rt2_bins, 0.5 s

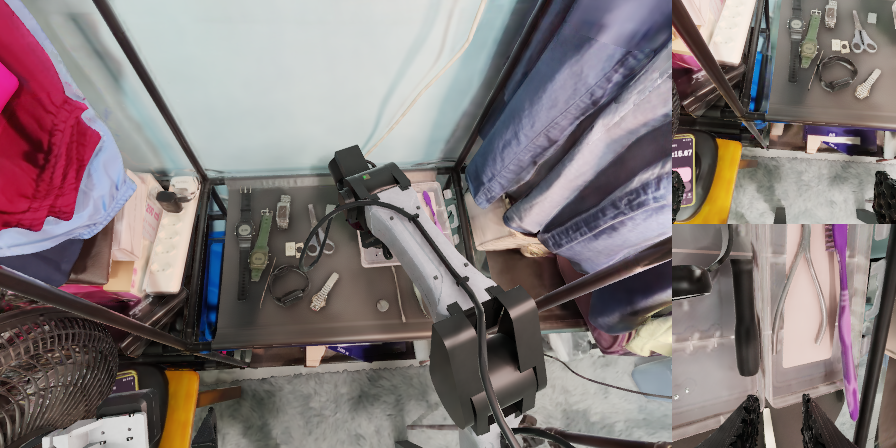R 429 -148 78, 16 -45 -88, -3 -89 45, 24. L 149 185 300, 69 1 -72, 0 -100 0, 94. Camera 152 8 754, 41 -5 -91, -11 -99 0

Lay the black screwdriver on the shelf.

0 134 128 121 124 129 127 191 128 128 128 128 128 128 0
